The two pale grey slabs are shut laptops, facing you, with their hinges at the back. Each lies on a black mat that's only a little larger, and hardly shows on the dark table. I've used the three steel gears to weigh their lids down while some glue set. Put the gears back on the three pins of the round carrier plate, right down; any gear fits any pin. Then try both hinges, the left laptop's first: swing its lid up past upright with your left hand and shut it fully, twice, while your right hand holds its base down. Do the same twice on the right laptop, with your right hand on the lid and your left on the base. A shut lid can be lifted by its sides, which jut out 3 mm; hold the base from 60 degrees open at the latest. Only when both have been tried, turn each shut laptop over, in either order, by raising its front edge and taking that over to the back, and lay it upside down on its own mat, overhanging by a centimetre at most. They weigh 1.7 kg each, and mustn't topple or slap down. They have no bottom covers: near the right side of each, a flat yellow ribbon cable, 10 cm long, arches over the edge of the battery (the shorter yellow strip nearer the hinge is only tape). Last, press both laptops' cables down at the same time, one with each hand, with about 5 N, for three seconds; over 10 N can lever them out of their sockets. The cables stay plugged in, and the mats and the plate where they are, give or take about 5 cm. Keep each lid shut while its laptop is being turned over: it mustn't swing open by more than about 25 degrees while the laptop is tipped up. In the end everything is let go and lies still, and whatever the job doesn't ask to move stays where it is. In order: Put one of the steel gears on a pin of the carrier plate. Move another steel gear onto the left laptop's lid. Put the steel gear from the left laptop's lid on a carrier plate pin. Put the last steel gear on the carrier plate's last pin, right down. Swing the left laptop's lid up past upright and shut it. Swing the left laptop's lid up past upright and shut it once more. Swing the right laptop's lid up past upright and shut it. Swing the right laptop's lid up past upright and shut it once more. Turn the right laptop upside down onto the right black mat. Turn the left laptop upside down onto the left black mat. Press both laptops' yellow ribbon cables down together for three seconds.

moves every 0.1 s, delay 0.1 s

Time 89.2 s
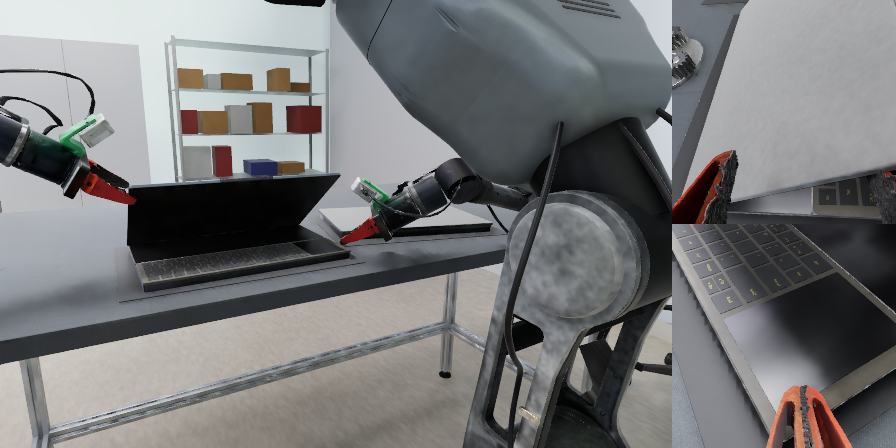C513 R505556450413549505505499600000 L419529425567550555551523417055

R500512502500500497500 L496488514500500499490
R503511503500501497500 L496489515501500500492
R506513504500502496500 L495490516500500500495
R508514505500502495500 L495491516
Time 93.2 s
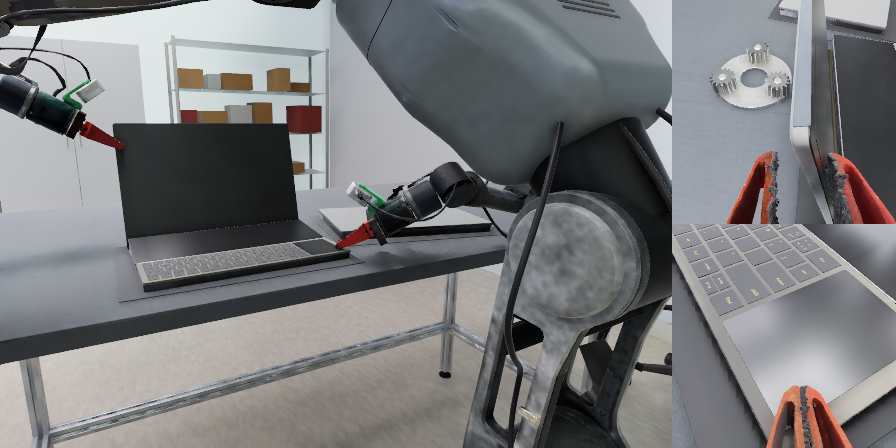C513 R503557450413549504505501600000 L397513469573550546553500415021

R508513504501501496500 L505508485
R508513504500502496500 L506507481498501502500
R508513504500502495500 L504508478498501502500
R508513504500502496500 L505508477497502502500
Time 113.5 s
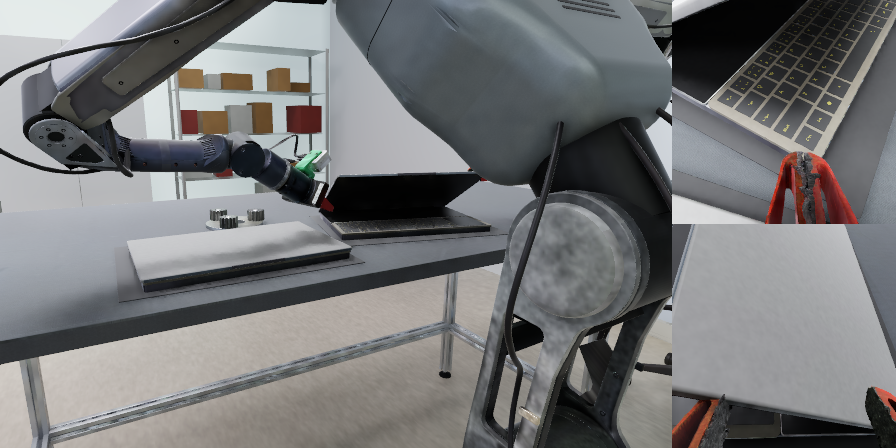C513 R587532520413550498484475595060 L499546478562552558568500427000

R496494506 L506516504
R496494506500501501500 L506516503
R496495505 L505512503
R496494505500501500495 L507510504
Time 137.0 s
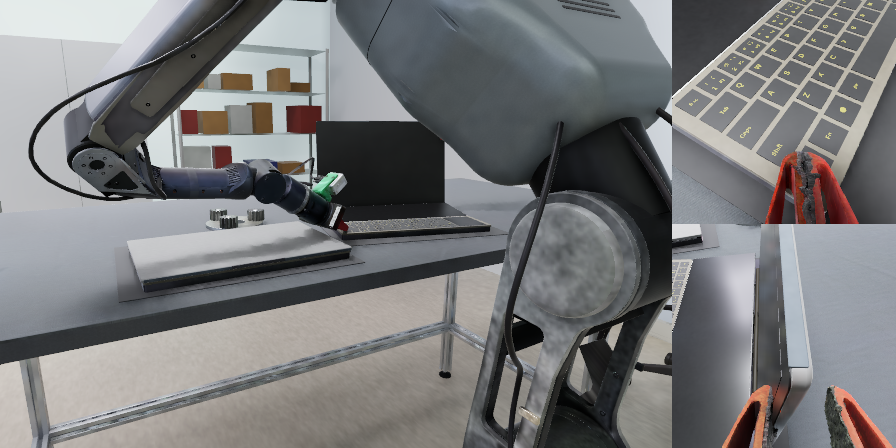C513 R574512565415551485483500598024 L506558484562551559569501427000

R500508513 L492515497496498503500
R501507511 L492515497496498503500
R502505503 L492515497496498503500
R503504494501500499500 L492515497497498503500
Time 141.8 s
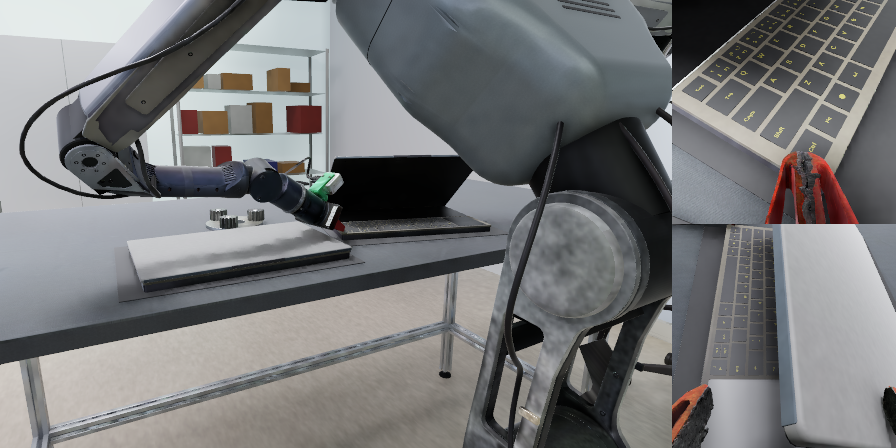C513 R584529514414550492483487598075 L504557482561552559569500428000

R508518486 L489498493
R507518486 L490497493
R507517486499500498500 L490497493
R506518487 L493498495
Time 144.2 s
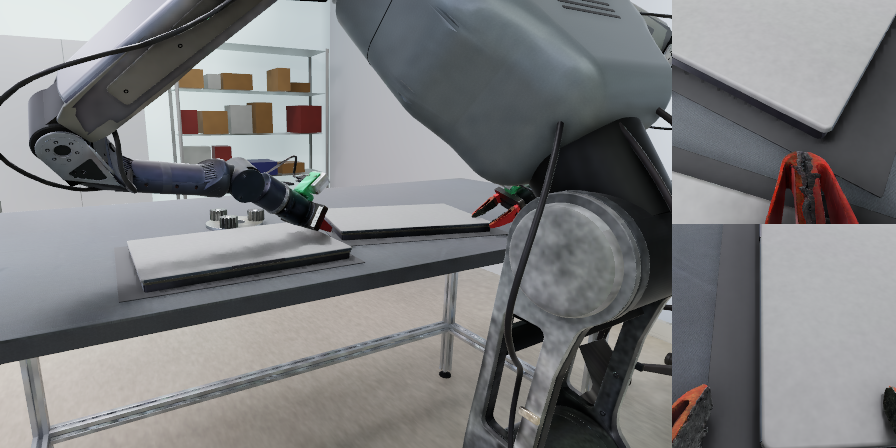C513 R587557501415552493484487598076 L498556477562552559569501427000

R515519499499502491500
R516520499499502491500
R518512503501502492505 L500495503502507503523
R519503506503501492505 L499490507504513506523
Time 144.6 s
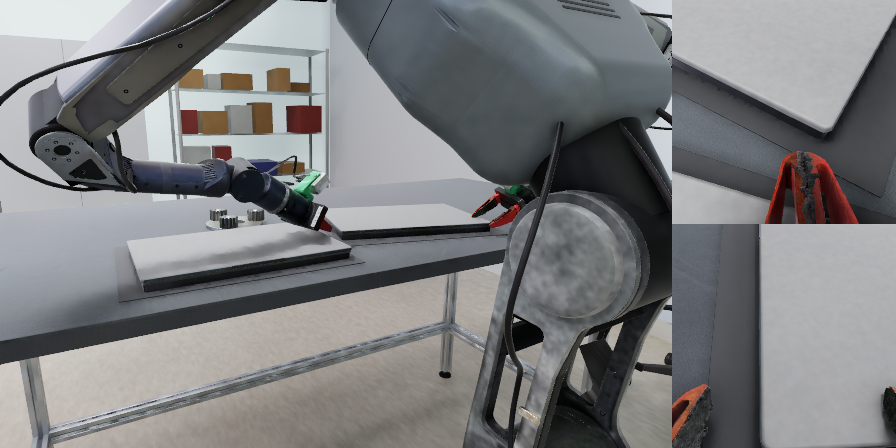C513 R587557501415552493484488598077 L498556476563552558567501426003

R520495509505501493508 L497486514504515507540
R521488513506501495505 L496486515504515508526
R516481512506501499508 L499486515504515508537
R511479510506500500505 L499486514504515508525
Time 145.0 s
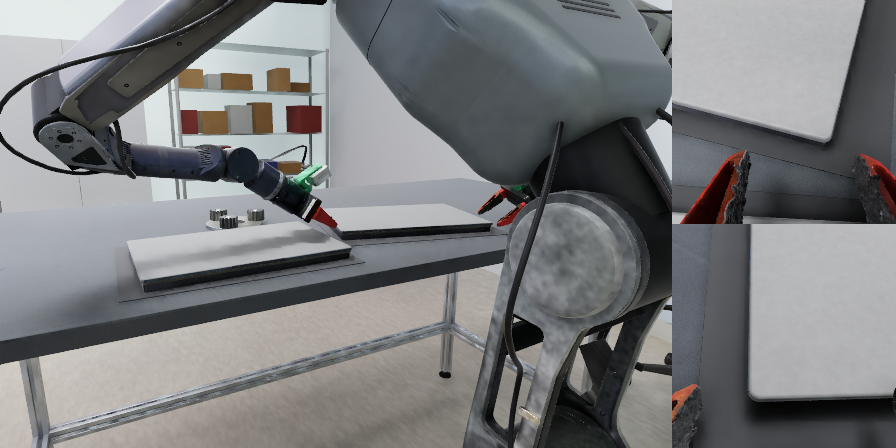C513 R593555504418557496484483597085 L498552479569556546549511413051

R510478509505499500508 L499486514504515508537
R510478510505499500505 L499486514504515508525
R508486507504500500500 L500491511503508505514
R505494503 L500496507501502502500
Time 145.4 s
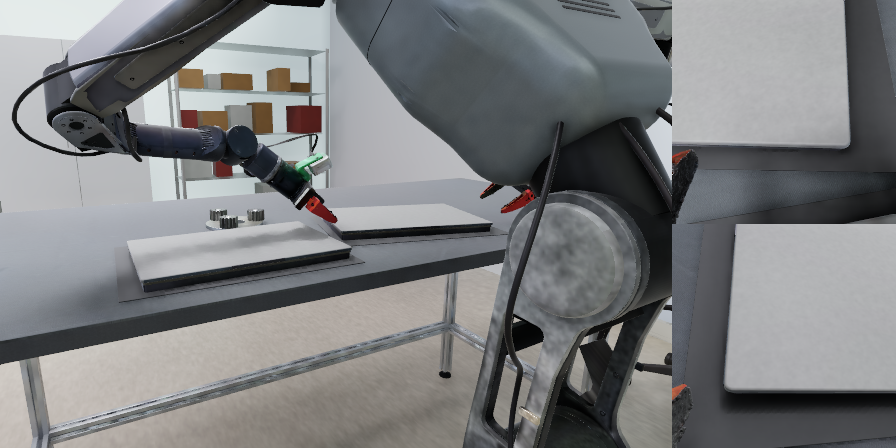C513 R595547507417556499484477596093 L497547483571561535529520406092

R503499500
R502500499
R502501499
R502501499
R502501499
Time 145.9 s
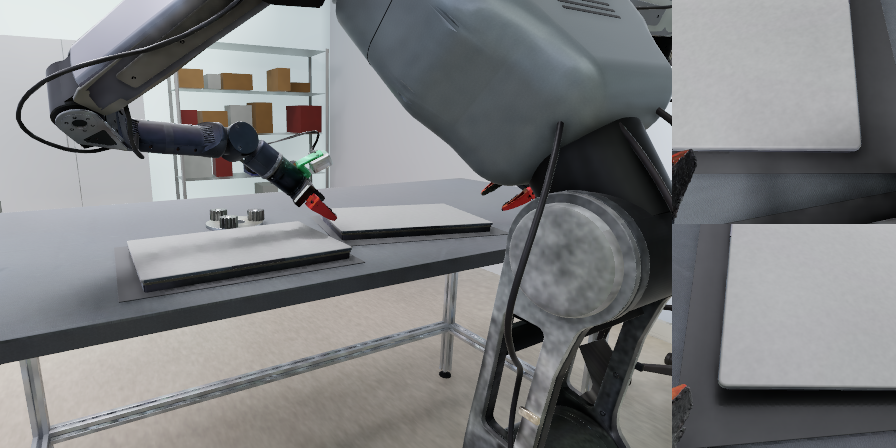C513 R595546508417556500484476596093 L497547484571562535527521406093

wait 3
R501506500496500499500 L501506500497500499500
R501512500492500498500 L501512501494500498500
R499516501492500498500 L502514502493500497500
R496511502496499500500 L503510501495500498500
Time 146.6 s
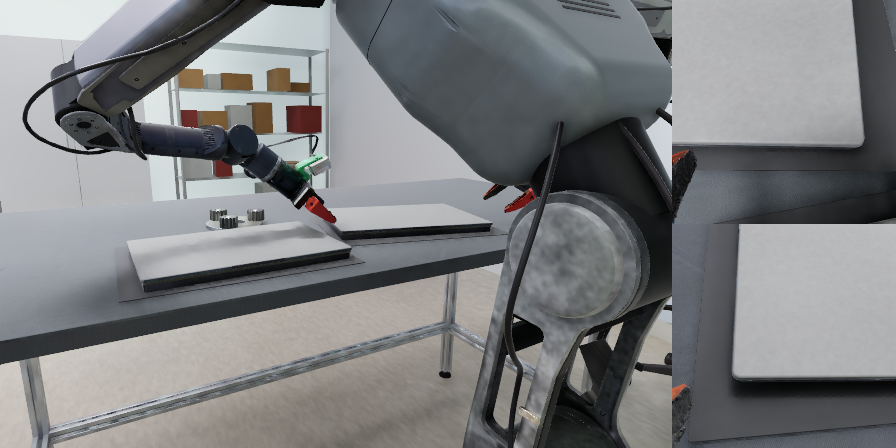C513 R596548507419558496484484597093 L497550484572562531528516405093

R495510501495499501500 L503510500495500499500
R497511501494500500500 L502510500494501498500
R497513502494500499500 L502512501494501498500
R496511501494500499500 L502511502495500498500
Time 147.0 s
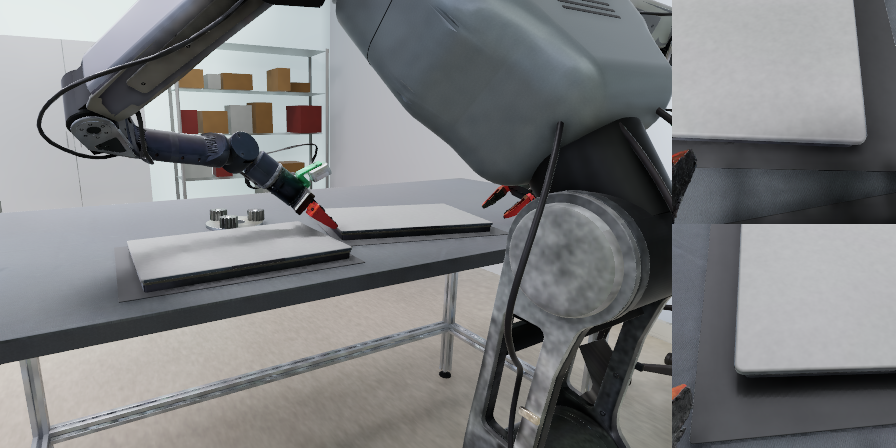C513 R596553507419558491484493598093 L497554485573563526528507404093

R496507502497500500500 L503507500497500499500
R495506502497499500500 L503506499496500499500
R496507502495500500500 L503505499495500498500
R495508502495500500500 L503506500494500498500
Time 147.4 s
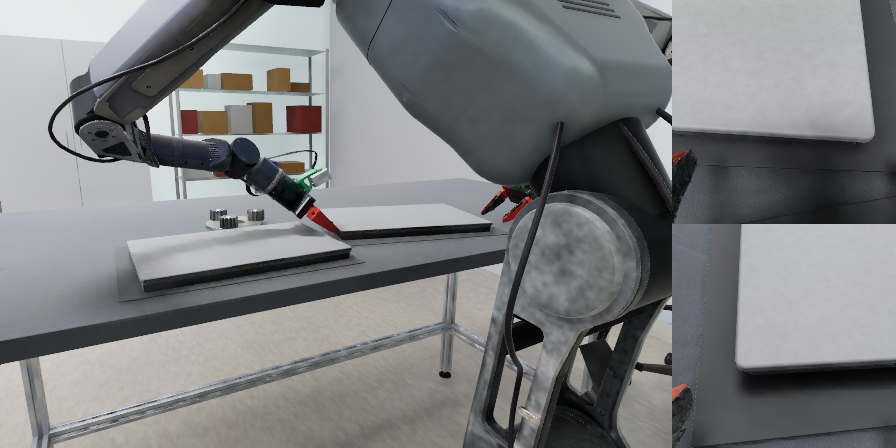C513 R596556507420558487484500599093 L498556485574563523529501404093

R495508501495500500500 L504506500495501498500
R495507501496499500500 L504505500496501499500
R495505502 L503504500497500499500
R494504502 L504502500
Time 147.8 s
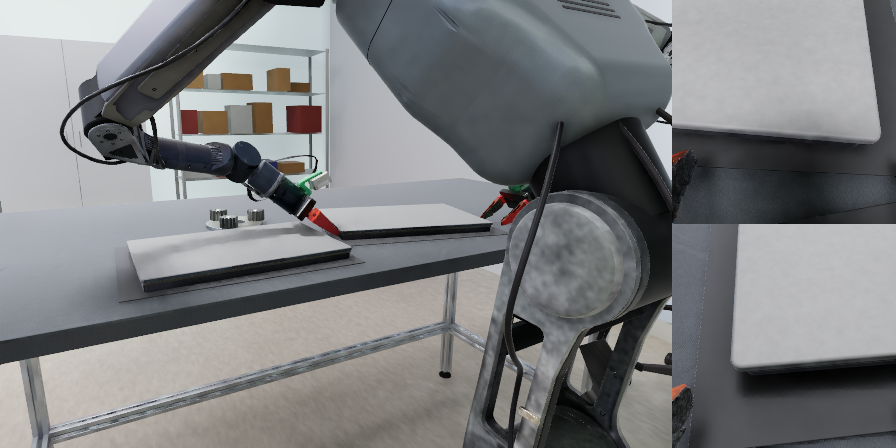C513 R595558506420558483484507599093 L499559485575563518528494404093

R494503501 L504502500
R495503501 L505502500
R495502502 L504502500
R495502501 L504502500
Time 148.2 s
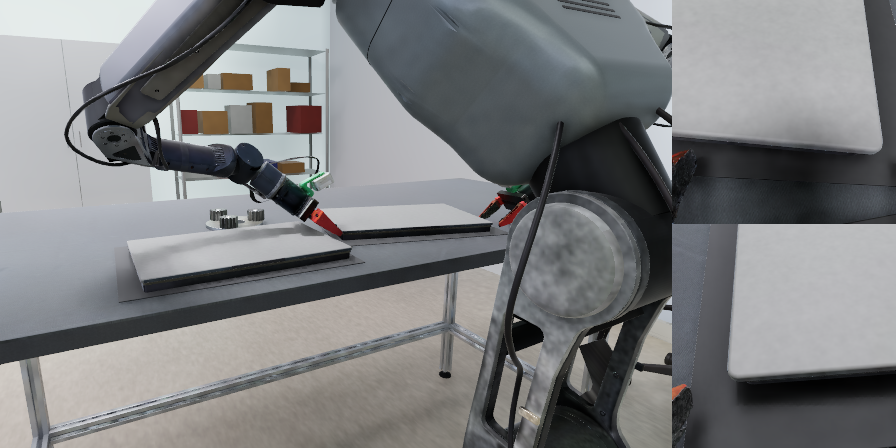C513 R593559506420557483483507598093 L500559485576563518528493404093

R494501501 L503501501
R494501501 L503501501
R495501501 L503500500
R494500500 L503500500
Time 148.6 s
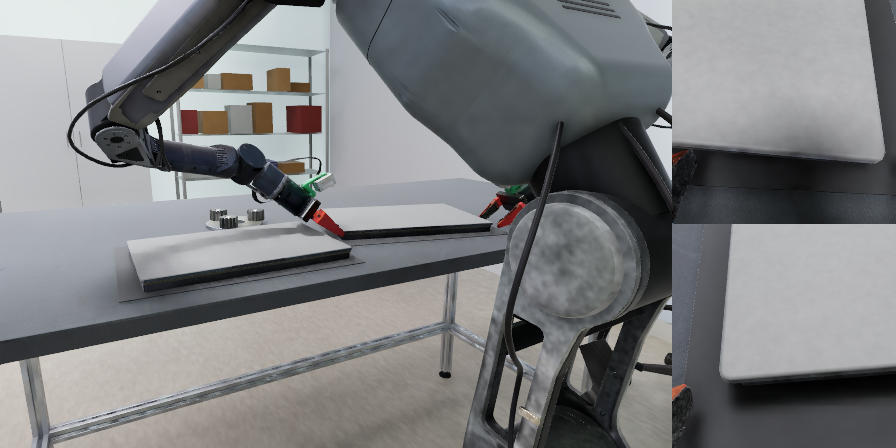C513 R593559507420558483484507598093 L501559486576563518528493404093

R494500500 L503500500
R494500500 L504500500
R494500500 L504500500
R494500500 L503500500
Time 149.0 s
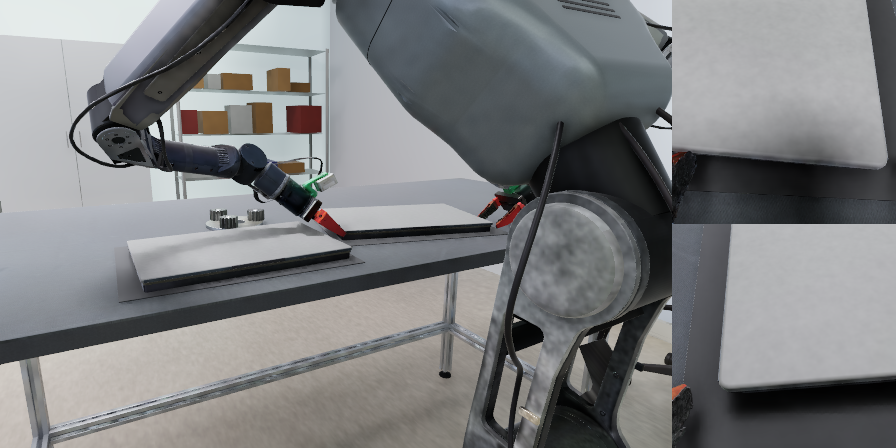C513 R592559506420558483484506598093 L502559486576563518528493404093

R494500501 L503500500
R494500500 L503500500
R494500500 L503500500
R494500500 L504500499
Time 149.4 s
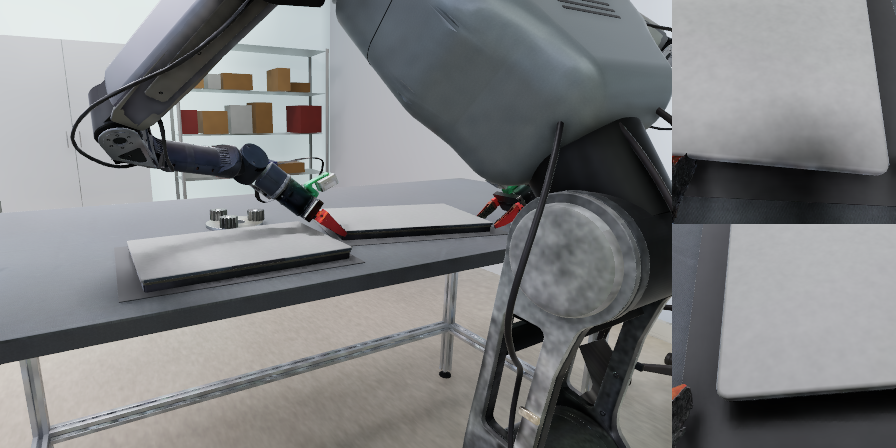C513 R591559506420558483484506598093 L502560486576563518528493404093

R495500501 L504500499
R496499501 L504500499
R496499501 L503500499
R497500500 L503499499
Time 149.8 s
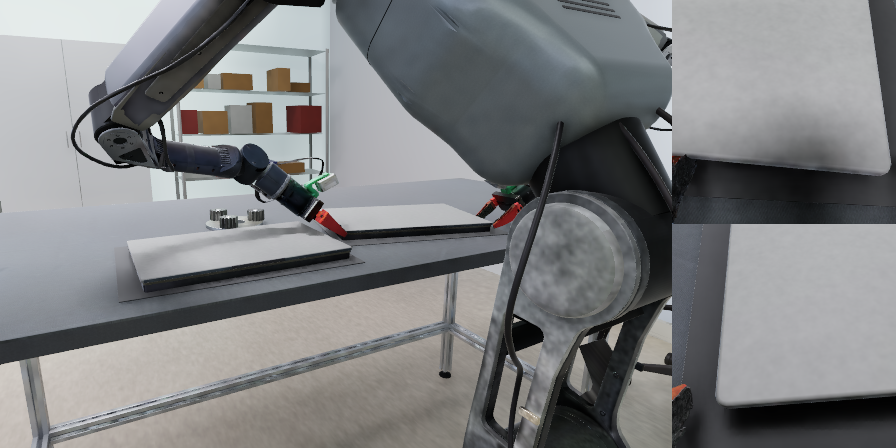C513 R590559506420558483484507598093 L502560486575563518529493404093

R497500501 L503500499
R497500500 L503500499
R497500500 L502500500
R497500500 L502500500
R498500500 L502500500
R498500500 L502500499
R498500500 L502500500
R498500500
hold
L502499500
L502499500
L502500500
hold
R494498497498499501500 L507498499500501499500
R490497494498498503500 L513495498500502498500
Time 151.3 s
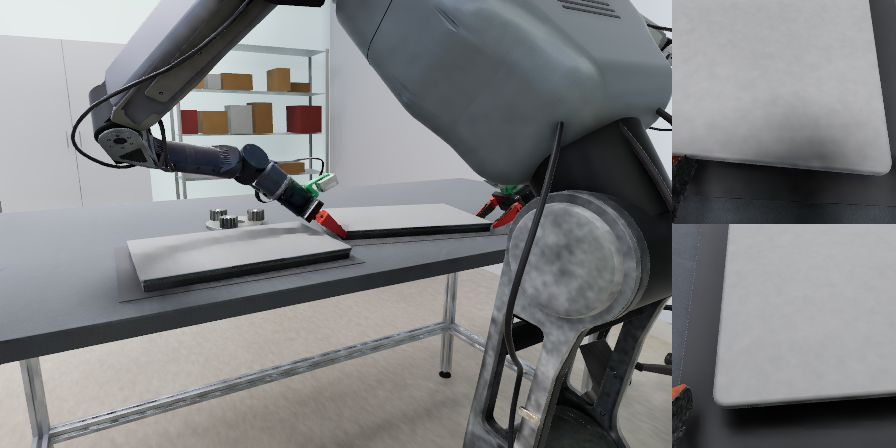C513 R590560506421558483484507599093 L502560486575563518529493404093

R490497493499498503500 L513495498
R486495490498497505500 L518493498501502497500
R482493487497496506500 L523490497501504496500
R478491484496495507500 L527488497502504495500
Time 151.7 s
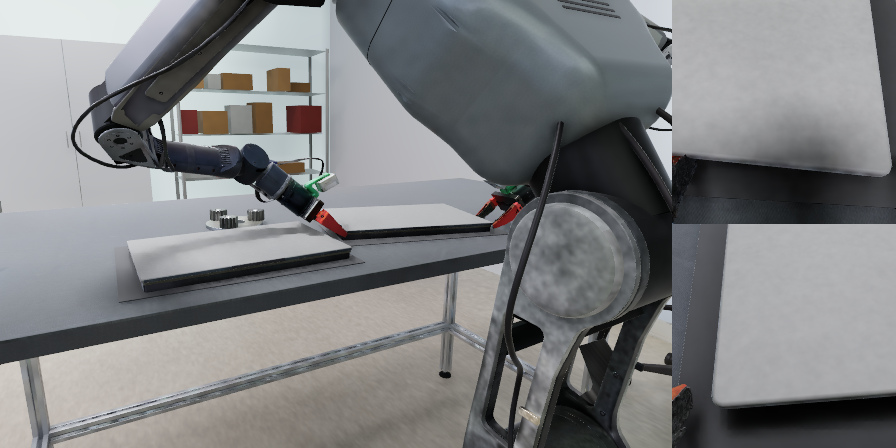C513 R590560506421559483484507598093 L502560486575563518529493405093

R474490482496494508500 L532485497502505494500
R470488479496494510500 L537483496502506493500
R466486476495493511500 L542481496503506492500
R467486476495493511500 L541481496503506492500
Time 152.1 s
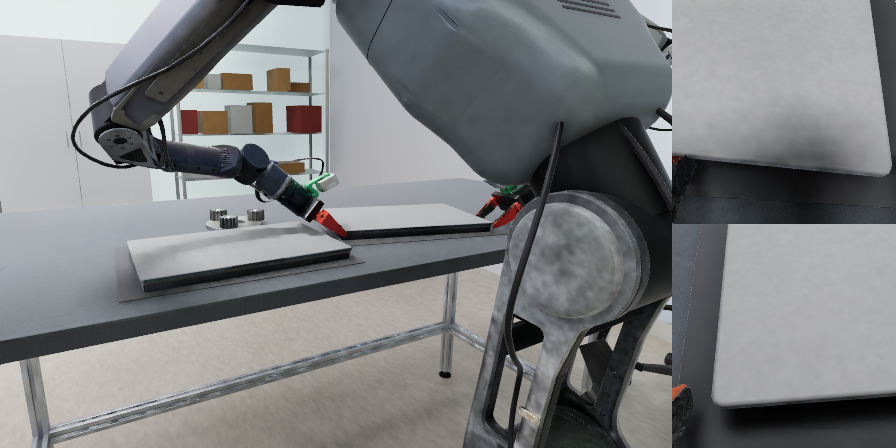C513 R590560506421559483484507598093 L502560486575563518529493405093

R463478474494491513500 L547471498504507490500
R460471471494490515500 L553461500506507489500
R461465473494490514500 L552456500506507489500
R462460474495490514500 L550450501506508489500
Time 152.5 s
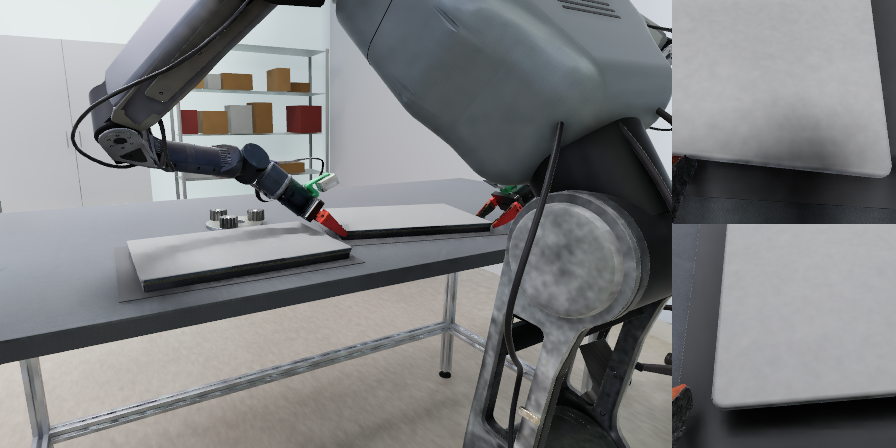C513 R590559506421559483485508599093 L503560486575564518530492405093

R463454477496489515500 L549445502507508488500
R464453479496489514500 L548443504507508488500
R463460477495489514500 L548450503507507489500
R463468474495489515500 L548458501507507489500
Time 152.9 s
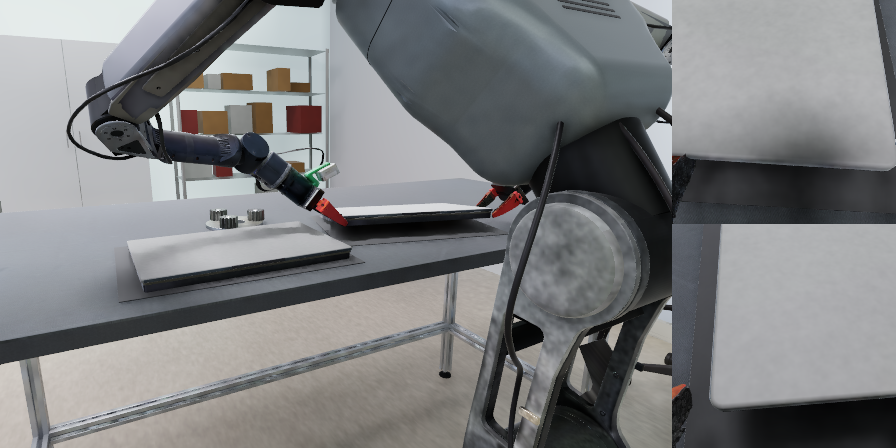C513 R590553508421560484486508599094 L503554487575563517529491405094

R463474471495489515500 L548463500507507489500
R463475470495488514500 L547464500507507489500
R463475469494488514500 L547464500507507489500
R463475470494489514500 L547464500507507489500
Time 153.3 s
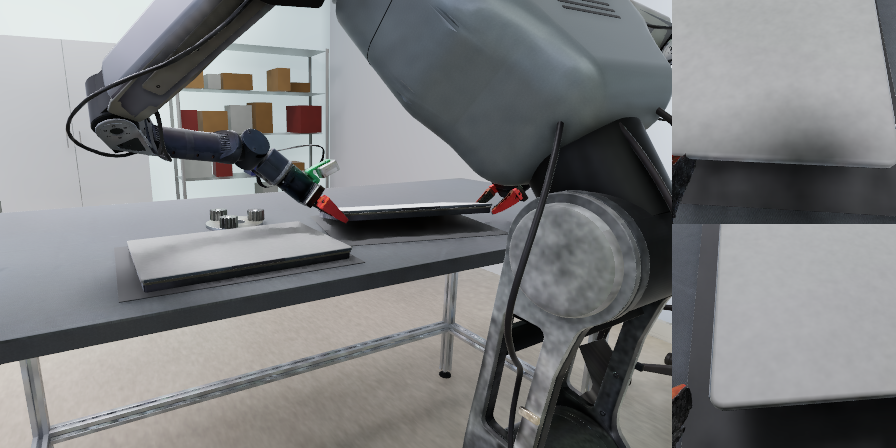C513 R590552509421560485486506599094 L503553487575563517529491405094

R463475470494489514500 L547464500507507489500
R463475470494489514500 L547464500507507489500
R463468472495490514500 L546457503508506489500
R462461475496491514500 L546450506509505490500
R461461480497492514483 L545449510510504490482
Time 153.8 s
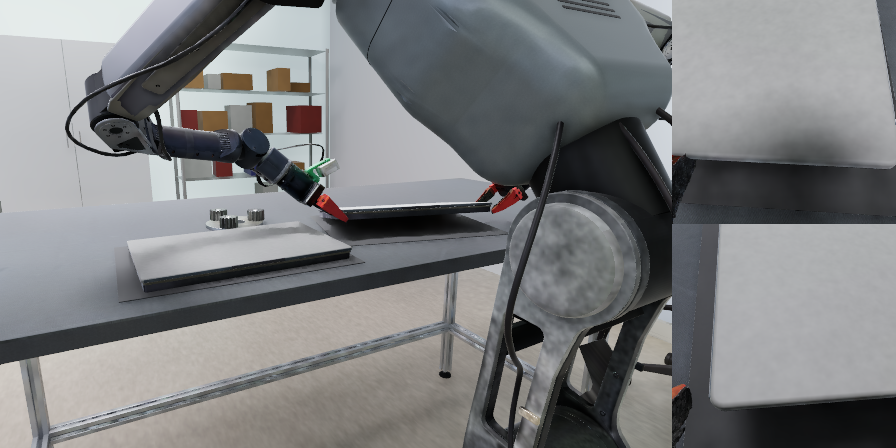C513 R590551509421560485487506599094 L503551488575564518530491405094

R461464484498492514483 L544452514511504490482
R461468481497492514489 L545456511510504489490
R460470481497495514480 L547457511510501489480
R458470483498497514481 L547457514511498489481
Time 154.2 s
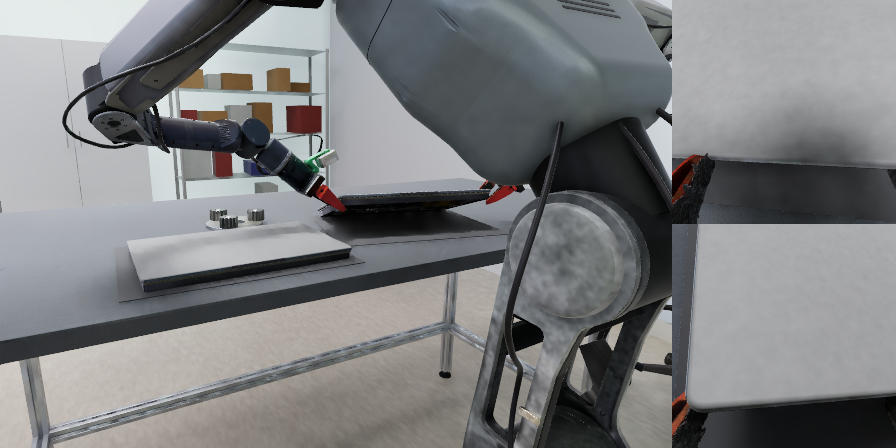C513 R589547513420560491491502600074 L502547492573564524535495406073

R457469479496501515485 L548457510511496488486
R455469475495504517493 L549459506509494486494
R461475471492503516500 L543465502508497487500
R467481471491501514500 L538471497506500488500
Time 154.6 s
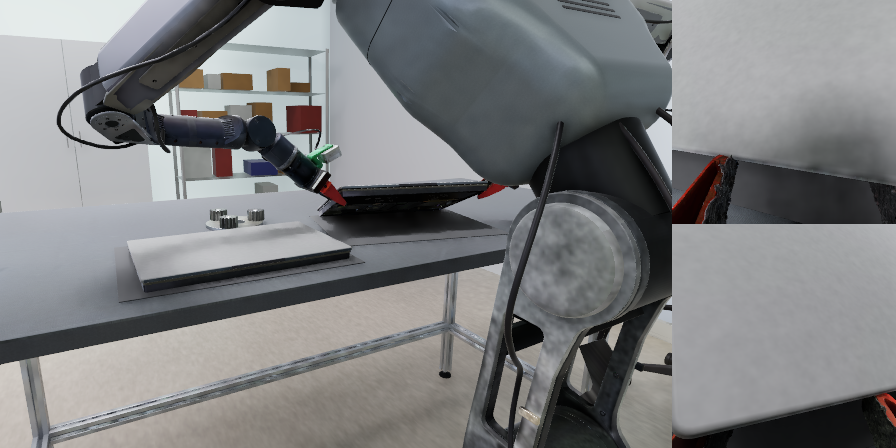C513 R587544517419559506504494600056 L502545496567564537548501412056

R472484473492501513500 L534474495504500488500
R473484475493499512500 L533474495504502489500
R477485479493500511500 L529477494504501490500
R481486483496502510500 L525480493502500491500
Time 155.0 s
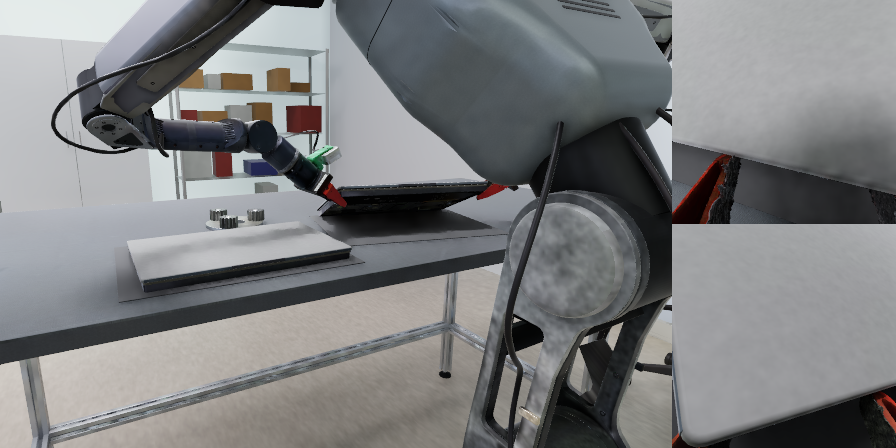C513 R587545516419558510510497599055 L502546496565563542553502415054

R485488485496504510500 L522483492502500492500
R486488487496504509500 L522483493502501492500
R490486493498504507500 L518480496502500494500
R494483498499506505500 L511478499502497496500
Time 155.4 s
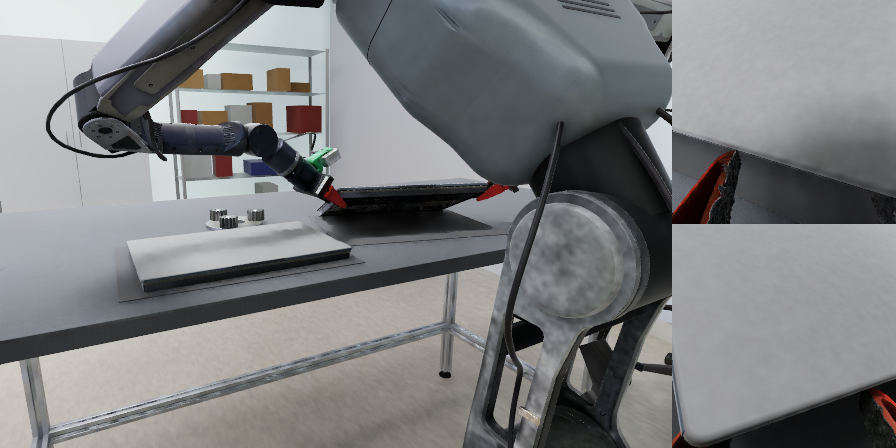C513 R587545514419557514516499599054 L502547495564562546558501419053

R498481503501507503500 L507477501503497497500
R498483502501505503500 L507480501503499497500
R498475508505503501500 L504472507507500501500
R498464515511502499500 L500462514510501505500
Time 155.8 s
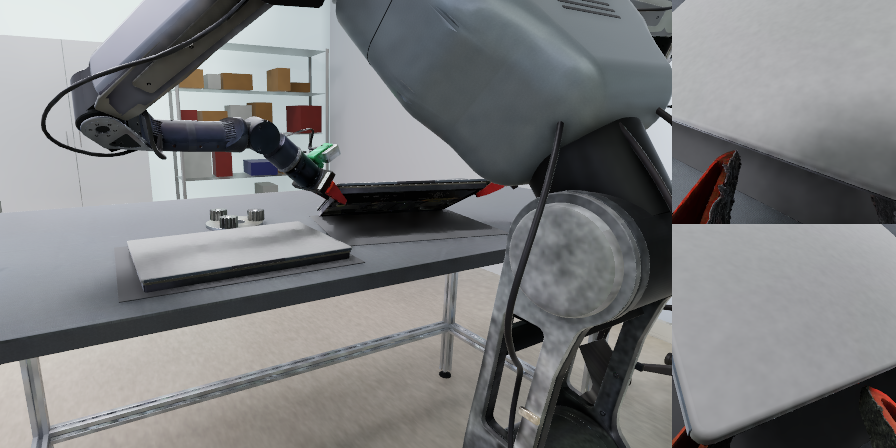C513 R587543515420557519522498598054 L501544495560562550563502422053

R495453522514498500500 L499451523514506507500
R492449526515493501500 L499448528515509507500
R492454528515489500500 L499451532514513506500
R495468524511492500500 L501465523509510503500
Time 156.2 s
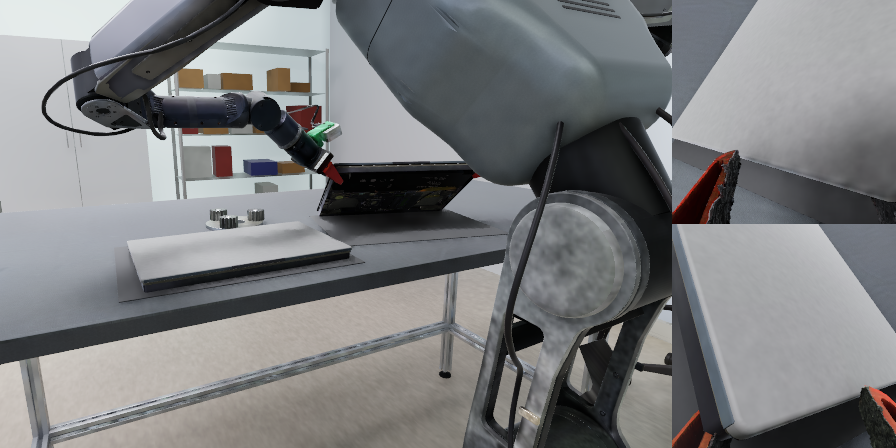C513 R585530521420556522516484598054 L499531502558562553556518419054

R496471526511488498500 L500466526508510502500
R496470531513484498488 L501465529511514502488
R493467537515481498488 L500462535512515502488
R497476534514485497481 L499470529510510501480
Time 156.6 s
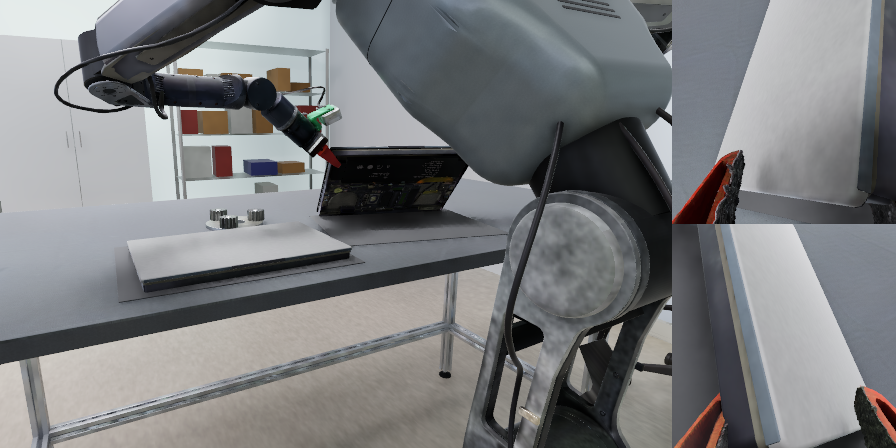C513 R581520527416553513500476597047 L500522509565560547538528412047

R501484528511493498487 L498478522507504501486
R504492517506499500492 L497486513505503501492
R506496512504500500500 L495490510504502501500
R506497510502500500500 L494491510504501500500
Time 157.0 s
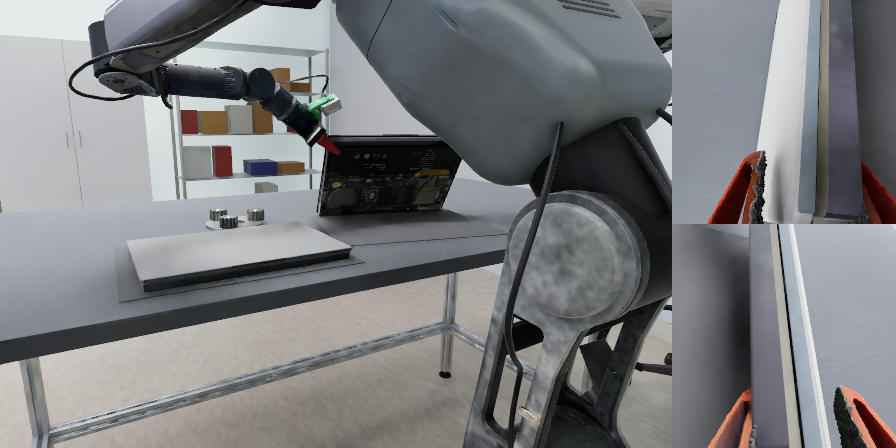C513 R578515533415552508487465593032 L501517515569558545529535411031

R506498510502500499500 L493491510504501501500
R506498510502500499500 L493492509503501501500
R506498510503500499500 L493492509
R507498510 L492493509502500501500
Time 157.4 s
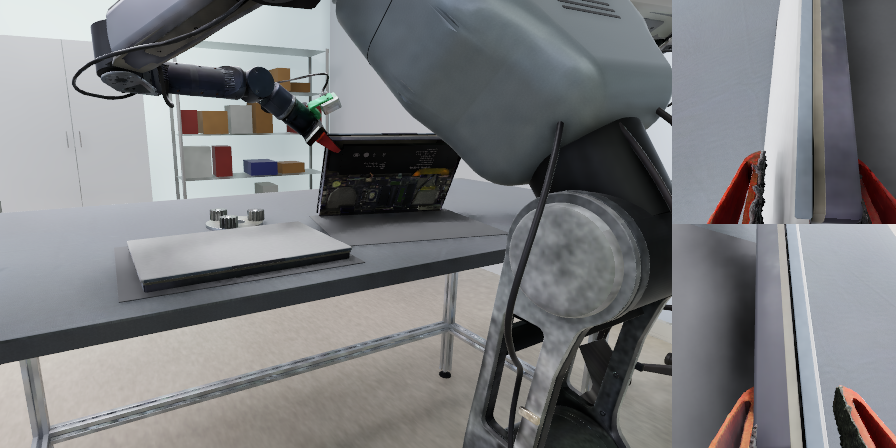C513 R578514534415552505483463591031 L501516516570556544526537411031

R507498509502501499500 L492493508503500501500
R507499509 L492493508503500501500
R507499509502501500500 L492493507
R507499509 L491493508502500501500
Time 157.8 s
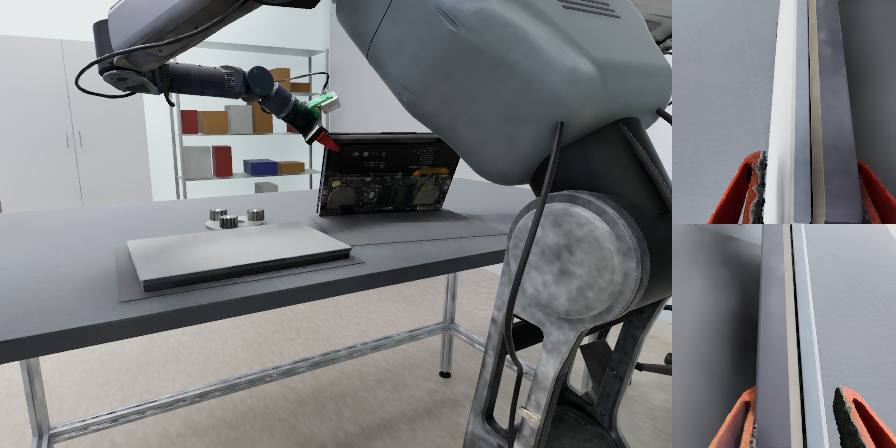C513 R577513535414551504481462590031 L501515517571556543524539411031

R507499509502502499500 L491493508
R508499509502502499500 L491493507502500501500
R509500508501502499478 L491494506502499502478
R509501508501502499478 L490495506501499502478
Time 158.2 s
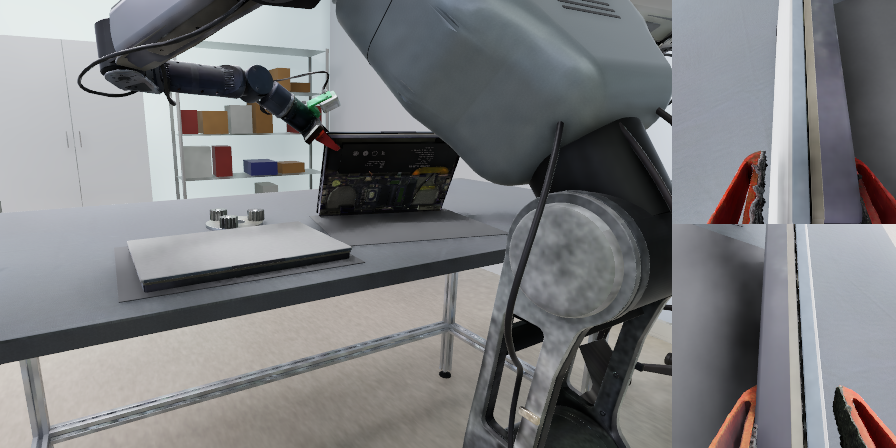C513 R577513536414551503479460589028 L501515518572556542522540411027

R510501508501503498487 L489496505501499502486
R512503506501502498487 L489498502500500502486
R512503505501501498488 L490498502500500502486
R512503504 L490498501
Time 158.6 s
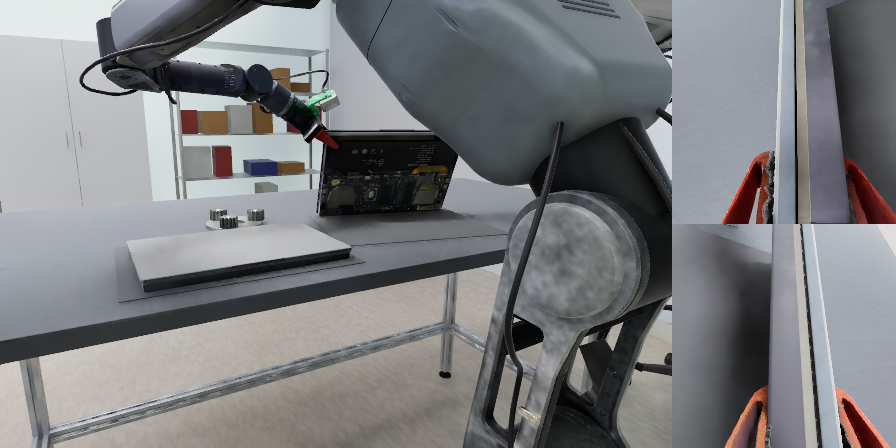C513 R577512537414550504480460589023 L501514519572555543521541411023

R512504504501502498490 L491499501
R512504504501502498490 L490499501
R512504504500502498490 L491499500
R511503504500502498490 L491499500
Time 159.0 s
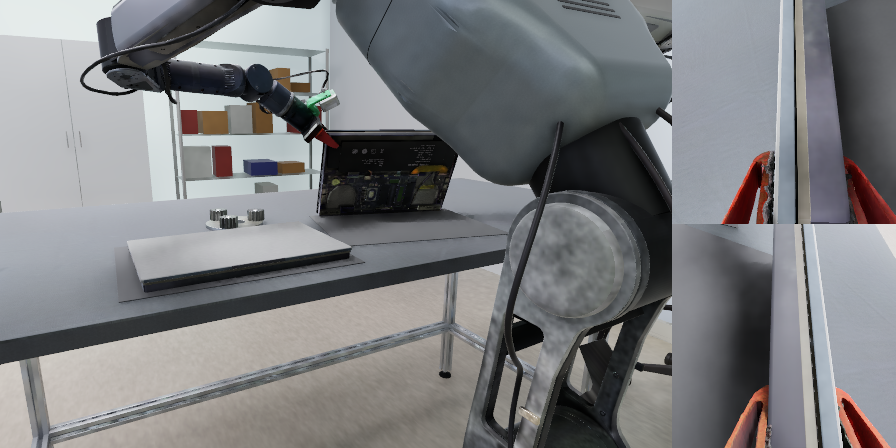C513 R577512537413550503480459589023 L501514520572555542521541411023

R510503503500502498490 L491499501
R510503503500502498490 L491499501
R510503503500502498490 L491499500
R506493501500502499490 L495491501500500500490
R501484499500501500490 L499483501
R502474499497501500490 L498472502497499499490
R503465502495501500490 L498463502495499498490
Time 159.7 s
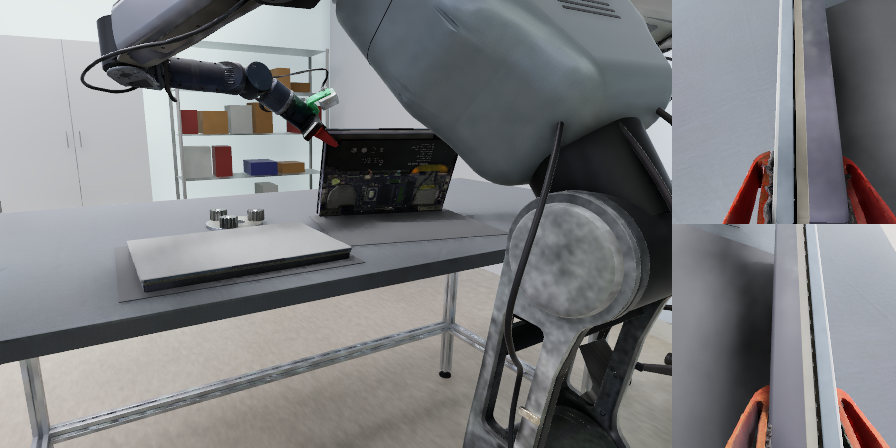C513 R577511537415552502479462590022 L501513519572557541521538410023

R504469502498501501490 L499468499497499498490
R504475502502501502490 L499473499502499499490
R504482497500502501490 L499480494500499499490
R505485492497502500490 L500483490498499498490
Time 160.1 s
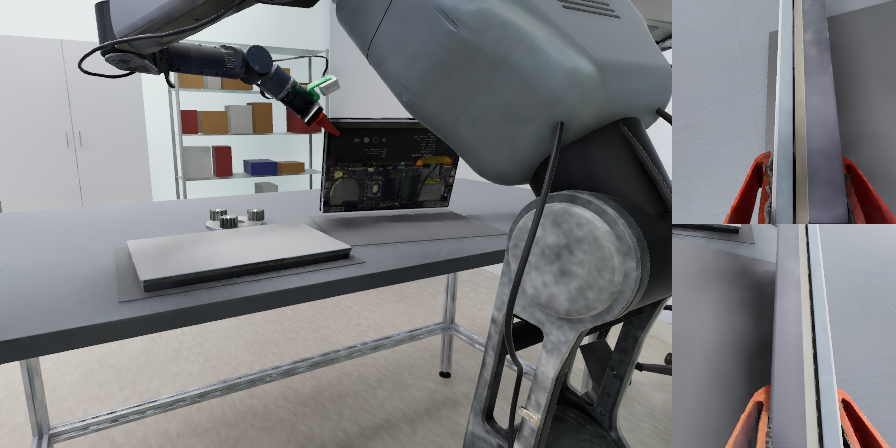C513 R577505534416554495477471593022 L502507516573559535523528407022

R505485493497501500490 L500483491498499499490
R504485495498501501490 L499482492499499499490
R503486496499502501490 L499483493500499499490
R504488494498502501490 L499485492499499499490
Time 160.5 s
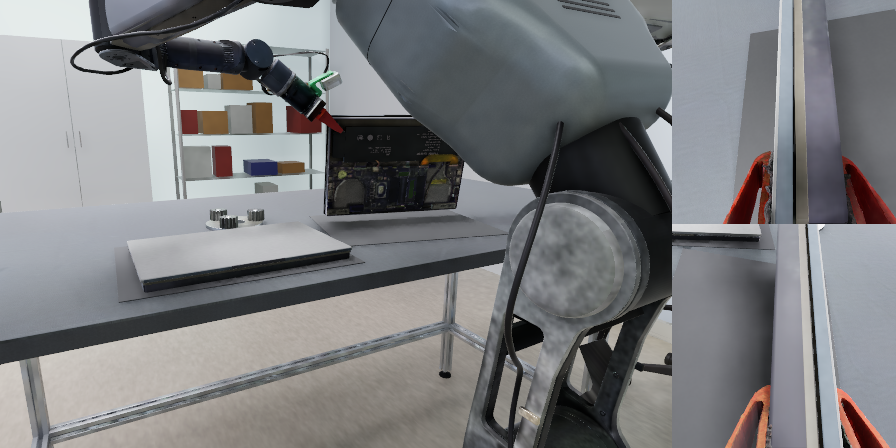C513 R579503529417555490475480595022 L503506510574560531524520405022

R505489493497502501490 L500486491498499499490
R505490492497502501490 L501486490498499499490
R505490492497502501490 L500487490498499499490
R505491492497501501490 L500487490498499498490
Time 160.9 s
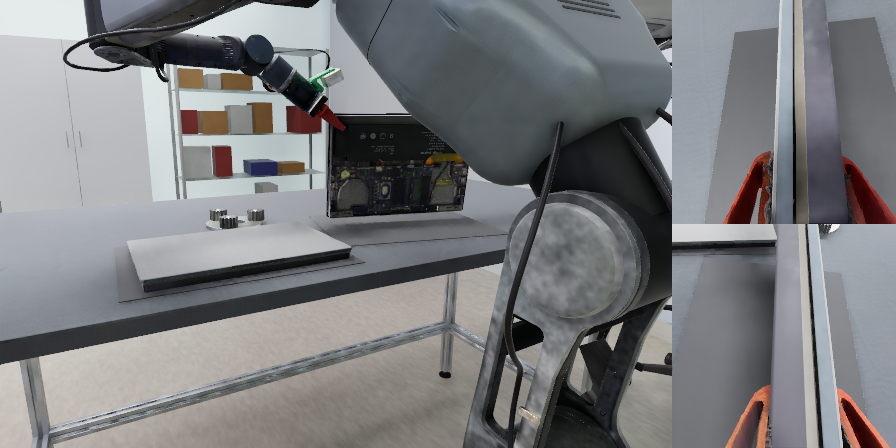C513 R580502524418556486474487596022 L504505505574561527525513404022

R504491492497501500490 L501488490497499498490
R504491491497501500490 L501488490497498498490
R505491491496501500490 L501488489497498498490
R505492492496502501490 L501489489498499498490
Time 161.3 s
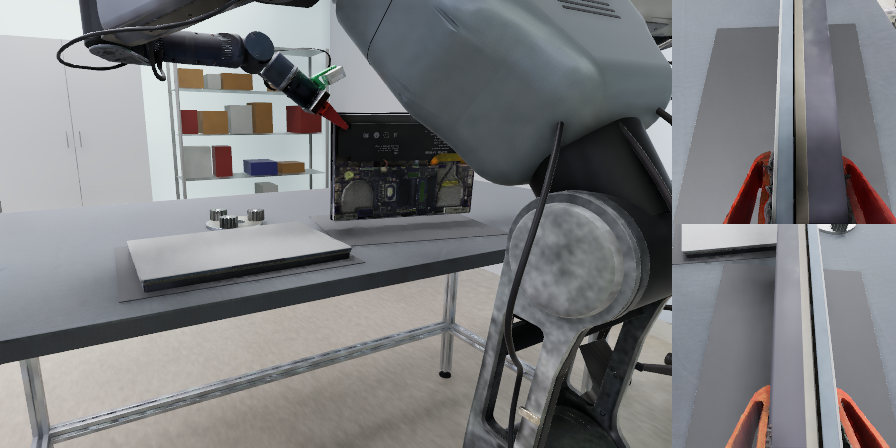C513 R581501520420556481473495596022 L506504499575561524526505404022

R505493491496502501490 L501489489497499498490
R505493489495501500490 L502489488497499498490
R505493488494501500490 L503490487496498498490
R505494489495501500490 L502491487496498498490
